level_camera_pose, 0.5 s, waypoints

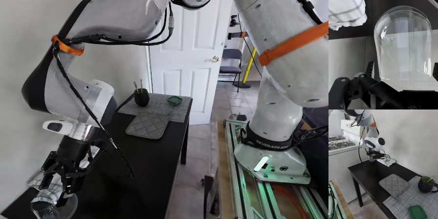R -325 383 175, -36 66 -66, 88 0 -48, 84. Camera 479, -2 54 84, 100 4 0
R419596294464566434588500452084

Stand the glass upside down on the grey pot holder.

R419595294464566434588500452044
